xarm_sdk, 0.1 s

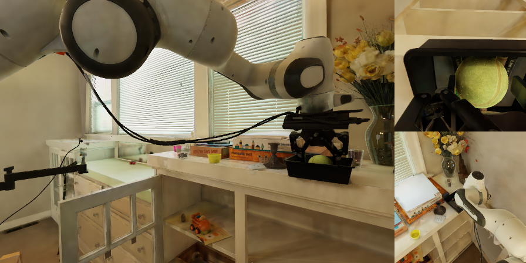R 828 -231 42, 32 7 -94, -21 98 0, 72. Camera 197 -453 164, 62 78 -3, 78 -62 -2
arm.set_servo_cartesian([828.1, -231.5, 41.5, 180.0, 19.2, -168.1])
arm.set_gripper_position(693)

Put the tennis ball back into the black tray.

arm.set_servo_cartesian([827.1, -231.8, 41.4, 179.8, 19.1, -168.3])
arm.set_gripper_position(694)
